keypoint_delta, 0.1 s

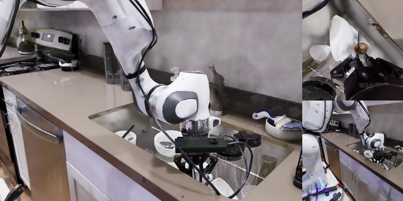R 140 504 665, 7 99 -8, -99 7 8, 24. Camera 436, 0 34 94, 100 0 0

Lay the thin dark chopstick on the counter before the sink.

R502501500508499497499501496
